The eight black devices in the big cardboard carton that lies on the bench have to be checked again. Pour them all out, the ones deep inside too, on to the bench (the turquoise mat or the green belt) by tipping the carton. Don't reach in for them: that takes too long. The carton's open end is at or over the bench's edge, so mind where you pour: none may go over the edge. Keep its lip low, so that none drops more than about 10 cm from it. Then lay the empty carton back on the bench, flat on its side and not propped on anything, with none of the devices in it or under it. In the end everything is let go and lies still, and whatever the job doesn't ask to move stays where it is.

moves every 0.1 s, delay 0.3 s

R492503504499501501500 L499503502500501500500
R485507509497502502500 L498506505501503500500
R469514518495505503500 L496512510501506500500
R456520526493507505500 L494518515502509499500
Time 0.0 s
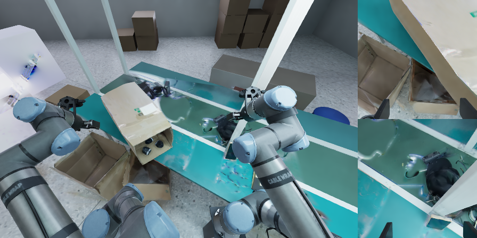C548 R576641372498587549600500505088 L392646362498589546600499508088

R440527535490509506500 L492524520502512499500
R428533542488511508500 L490529524503514499500
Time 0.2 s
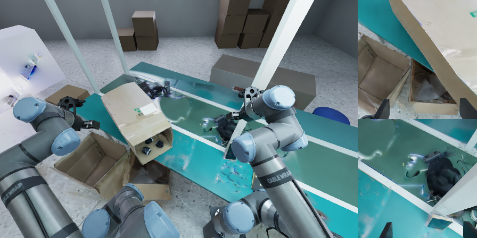C548 R574642372497587549600500505088 L392647362498589546600499507088

R420537548486512508500 L489532527503516499500
R415540551485513509500 L488534529503517499500
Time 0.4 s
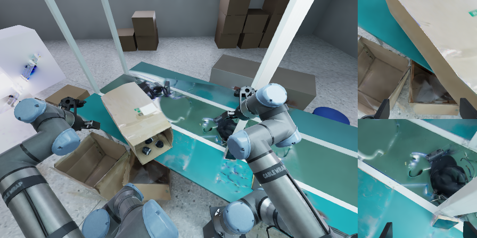C548 R570644375497589546600502502088 L391648364500588547600499503088

R413541553485514509500 L488535530503517499500
R413542554485514510500 L488536530504517499500
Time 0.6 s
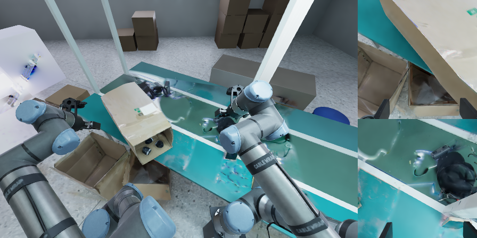C548 R562648381496591542600506497088 L390652367503588548600498498088

R413543555485514510500 L488537530504518499500
R413543556485514510500 L487537531504518499500
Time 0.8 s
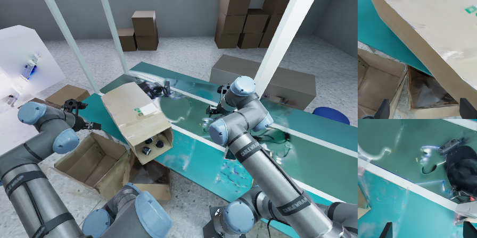C548 R552652387495593537599509492088 L389656370507587548600498491088

R414544558484514510500 L487537531504518499500
R415544559484514510500 L487538531504518499500
